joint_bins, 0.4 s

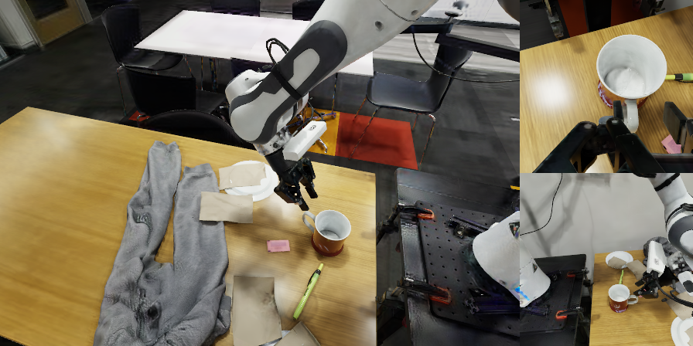R joints 3 40 -15 -108 16 106 -2, 440 -57 138, -60 22 -77, 35 94 0, 45. Camera 453 402 696, 17 -67 -72, -97 -25 1

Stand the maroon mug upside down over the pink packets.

128 142 129 131 131 137 125 127
